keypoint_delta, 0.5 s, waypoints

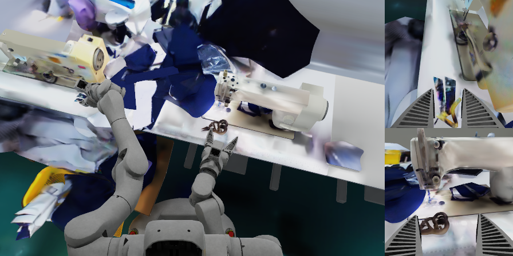R 147 1189 545, 32 41 85, 94 0 -35, 103. L -487 1236 758, -58 73 36, 34 -19 92, 52. Camera 1289, 1 90 44, 100 -1 0

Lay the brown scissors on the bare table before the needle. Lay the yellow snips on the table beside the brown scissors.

R500500500495500501504500498 L643504430557480544502465592
